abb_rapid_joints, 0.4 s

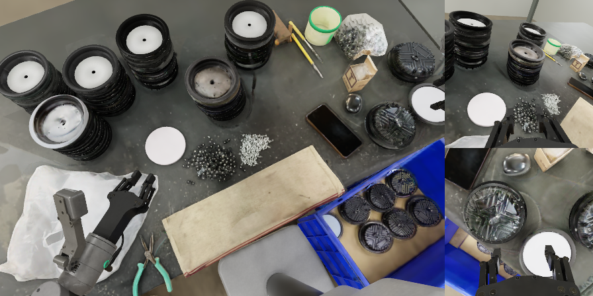R joints 0 110 -4 -88 42 37 73, 376 -474 155, 19 20 -96, 73 -69 0, 63. L joints 5 61 -22 -111 -79 48 -28, 458 260 209, 66 -70 -27, -61 -71 35, 30. Camera 267 159 790, 30 -12 -95, -41 -91 -1
T_ROB_R: MoveAbsJ [-0.4,110.2,-3.8,-88.1,42.5,37.1,73.4], vmax, fine, tool0;
T_ROB_R: g_MoveTo 62.7;
T_ROB_L: MoveAbsJ [5.5,60.6,-22.2,-111.2,-78.7,48.2,-27.8], vmax, fine, tool0;
T_ROB_L: g_MoveTo 30.3;

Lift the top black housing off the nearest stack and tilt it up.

T_ROB_R: g_MoveTo 62.1;
T_ROB_L: MoveAbsJ [-17.9,61.1,0.4,-104.3,-91.4,49.5,-15.6], vmax, fine, tool0;
T_ROB_L: g_MoveTo 31.2;
